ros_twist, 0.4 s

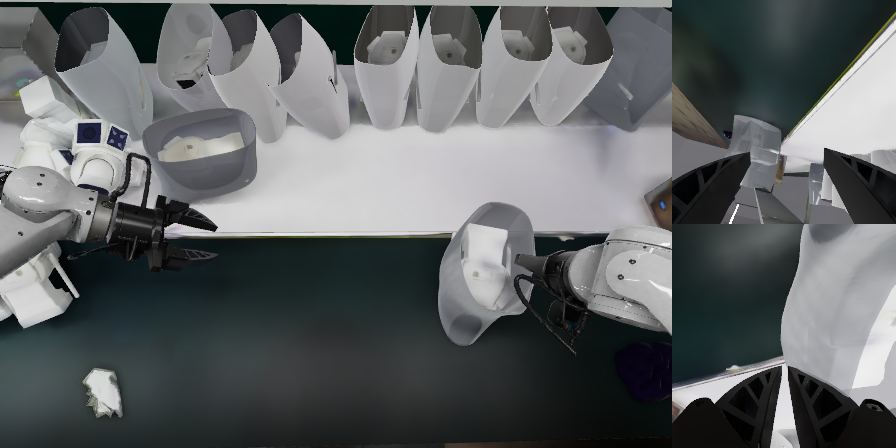R 362 -368 201, 32 -10 -94, 33 95 1, 6. L 417 215 187, 3 -80 -59, 95 21 -23, 68. Camera 149 -4 856, 41 -1 -91, 0 -100 1

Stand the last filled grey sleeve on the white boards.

right_twist: {linear: {x: 0.013, y: -0.002, z: 0.121}, angular: {x: 0.00, y: 0.00, z: -0.10}}
right_gripper: {position: 0.000}
left_twist: {linear: {x: 0.000, y: 0.000, z: 0.000}, angular: {x: 0.00, y: 0.00, z: 0.00}}
left_gripper: {position: 0.068}
